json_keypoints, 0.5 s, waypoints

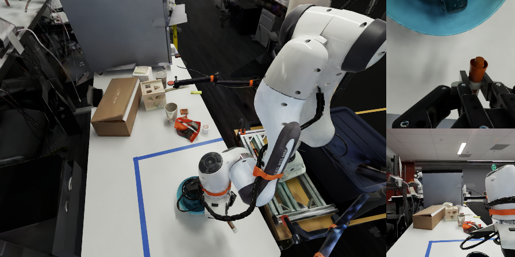R 306 193 104, -19 10 -98, -90 -42 13, 17. Camera 469 434 899, -11 -66 -74, -99 17 0
{"arm": {"points": [329.0, 181.4, 220.8, 323.3, 201.2, 101.1, 289.6, 185.7, 106.0]}}

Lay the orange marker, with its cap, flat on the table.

{"arm": {"points": [284.7, 199.3, 145.9, 261.1, 235.4, 33.5, 247.0, 221.0, 33.7]}}
